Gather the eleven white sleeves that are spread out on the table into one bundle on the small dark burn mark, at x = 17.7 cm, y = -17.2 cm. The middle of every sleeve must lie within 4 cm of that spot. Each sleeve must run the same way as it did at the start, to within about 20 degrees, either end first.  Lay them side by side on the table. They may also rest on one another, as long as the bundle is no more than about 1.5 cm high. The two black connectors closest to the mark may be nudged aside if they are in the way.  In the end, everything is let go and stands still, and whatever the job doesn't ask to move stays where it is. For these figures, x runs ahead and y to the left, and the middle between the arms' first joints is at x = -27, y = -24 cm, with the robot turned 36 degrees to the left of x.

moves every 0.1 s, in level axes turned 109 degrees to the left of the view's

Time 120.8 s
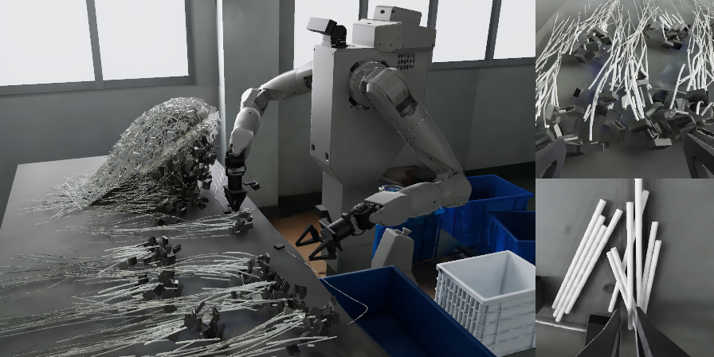C566 R563679314500600501401500488010e650590260 L403646310498538593600502501089e437632156

R500501499500500500489
R500501500500500500493
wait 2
R501499499
R501497499
R500492500
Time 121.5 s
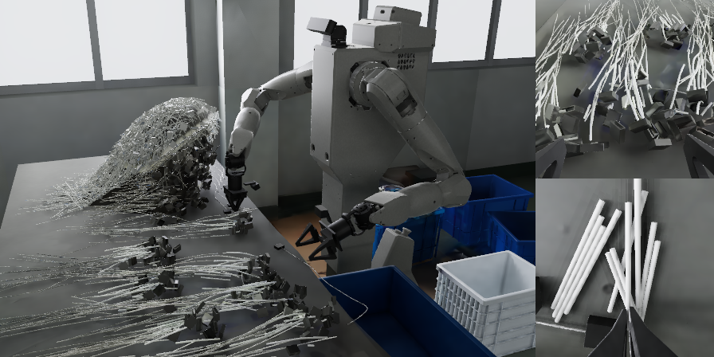C566 R563679314500600501401500488002e650590260 L403646310498538593600502501089e437632156

R499488500
R499490500
R500494501
R500498501
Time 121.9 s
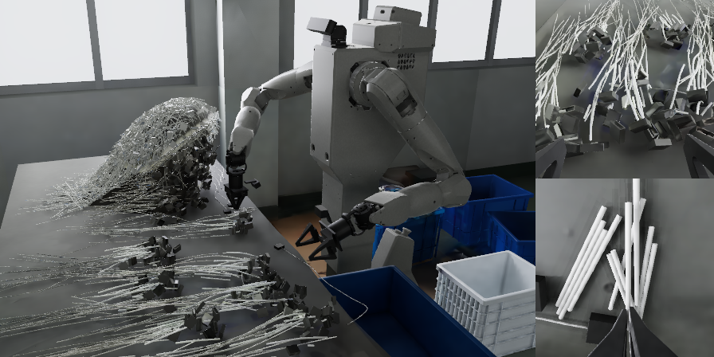C566 R563677314500600500401500487002e651589260 L403646310498538593600502501089e437632156

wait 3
R501499500499496500499
R503499499497492499499
R507500499496487499499
R508501499495484499499
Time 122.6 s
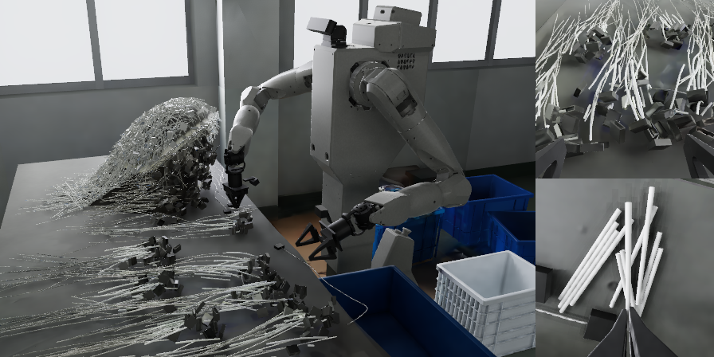C566 R564676313500600496404499474002e651588260 L403646310498538593600502501089e437632156

R510503499496484498499
R510504500496485497499
R506506500498490498499
R503508501499494499499e498495507
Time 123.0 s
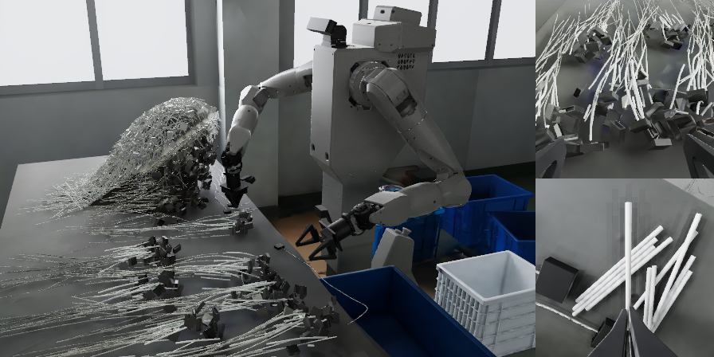C566 R568678312504599491410500457002e651587261 L403646310498538593600502501089e437632156

R500507500e498494508
R500504503
R500500507
R500501504
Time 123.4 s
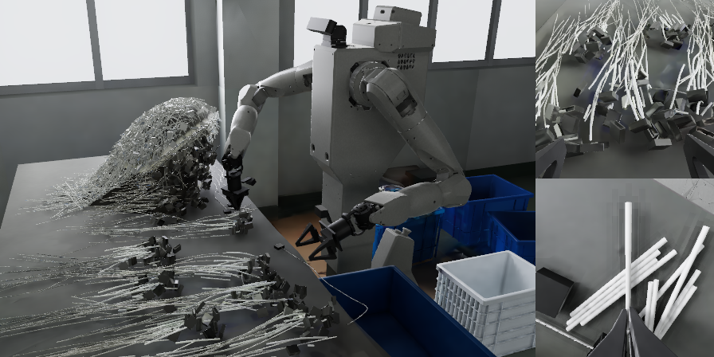C566 R568681311505599490410500455002e651586263 L403646310498538593600502501089e437632156

R499501502500500500514
R499501502500500500508
R499501501500500500506
hold
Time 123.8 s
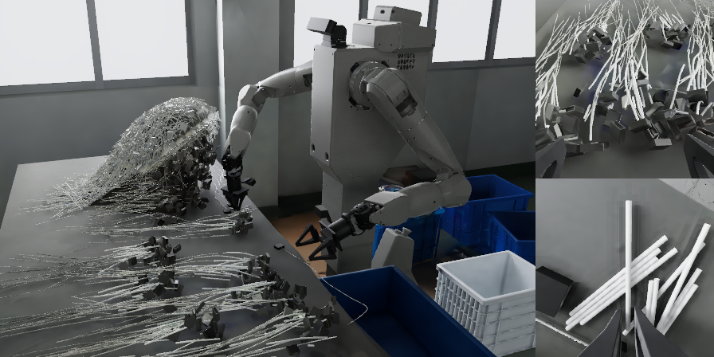C566 R568681311505599490410500455010e651586263 L403646310498538593600502501089e437632156

R499497501
R500494500
R500491501502500501500
R500489501503501501500
R497491504503501501500
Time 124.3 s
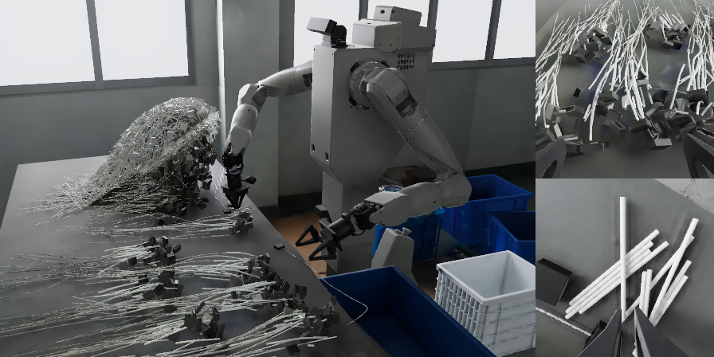C566 R567678311504600492410500456010e651585263 L403646310498538593600502501089e437632156

R493492509503500501500
R485496516504500502512
R479498520505500502512
R480504517504500502508
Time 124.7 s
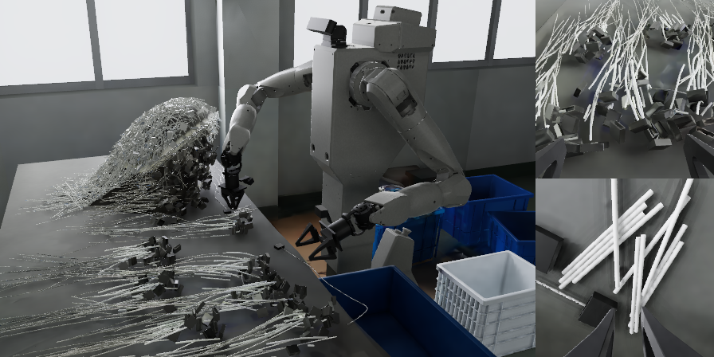C566 R562676317502600497410500456021e649586265 L403646310498538593600502501089e437632156

R484506513503499502500
R492507508e493501508
R496507504e496499506
R500504502
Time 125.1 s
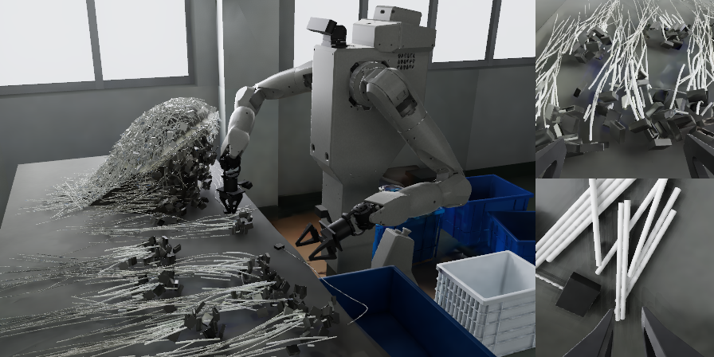C566 R558678320500600499411499455022e646587268 L403646310498538593600502501089e437632156

R501503502
hold
hold
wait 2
R500502501500502500500
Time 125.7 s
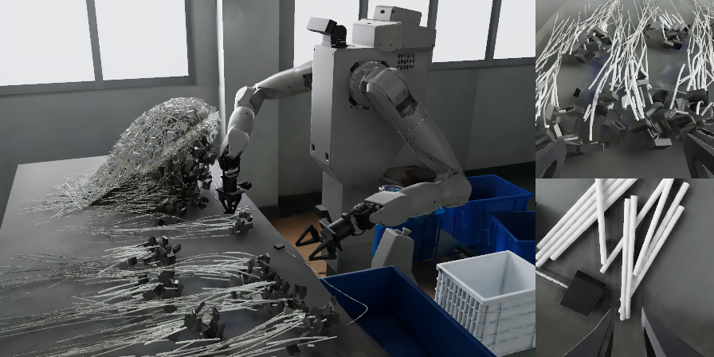C566 R559679321500600500410500456022e646587268 L403646310498538593600502501089e437632156

R501504502500504500500
R501505502500503500500
R500506500
R500505498500501500493
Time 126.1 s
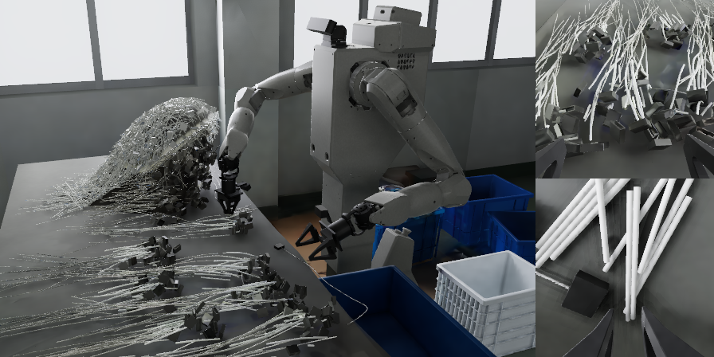C566 R559680322500600501409500459021e646588269 L403646310498538593600502501089e437632156

R499504499500500500493
R500502499
hold
R500501499500500500495
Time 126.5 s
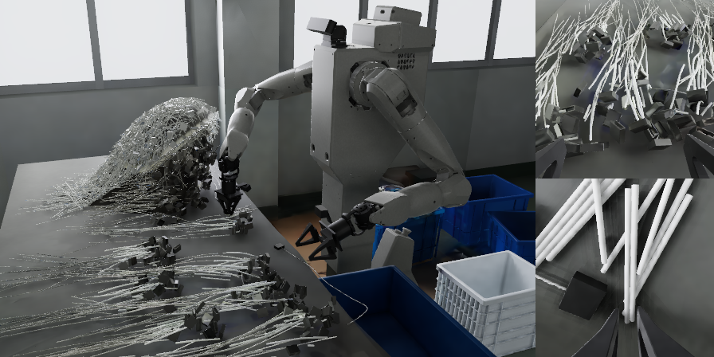C566 R559681322500600501409500459013e645588269 L403646310498538593600502501089e437632156

R500501499500500500495
hold
hold
R500500499500503500500
